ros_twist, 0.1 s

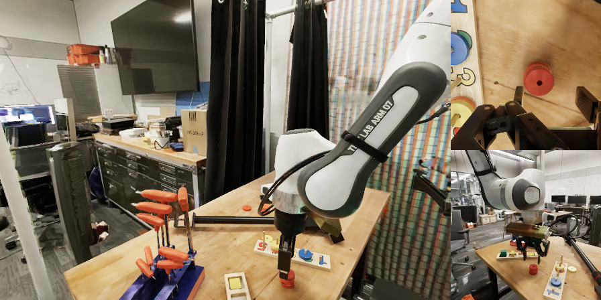R 362 29 55, 1 2 -100, -39 92 2, 56. Camera 135 456 475, 69 -68 -24, -71 -70 -3

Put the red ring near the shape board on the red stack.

twist: {linear: {x: 0.082, y: 0.225, z: 0.039}, angular: {x: 0.17, y: -0.43, z: 0.06}}
gripper: {position: 0.055}
